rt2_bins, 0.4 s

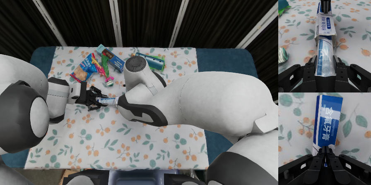R 448 21 69, 0 0 -100, -98 -20 0, 1. L 434 190 29, 7 -79 -62, -100 -9 1, 33. Camera 174 -3 843, 36 1 -93, 5 -100 1

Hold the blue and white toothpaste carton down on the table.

0 128 128 128 128 128 128 255 130 108 126 127 128 128 74
